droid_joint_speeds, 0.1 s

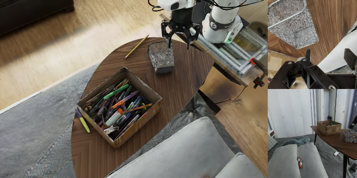R joints 14 -44 -14 -156 11 130 -38, 389 58 149, 25 32 -92, -59 80 12, 66. Camera 961 436 1075, -31 -34 -89, -75 66 1

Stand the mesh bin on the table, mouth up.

[0.05, 0.01, -0.46, 0.07, 0.00, -0.05, -0.67, 0.31]
